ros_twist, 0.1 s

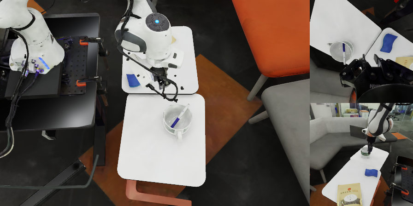R 457 -154 162, 2 -1 -100, -42 91 -1, 39. Camera 400 -722 1098, 3 45 -89, 100 -7 0

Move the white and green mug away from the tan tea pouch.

twist: {linear: {x: 0.043, y: -0.062, z: 0.000}, angular: {x: 0.00, y: 0.00, z: 0.00}}
gripper: {position: 0.039}
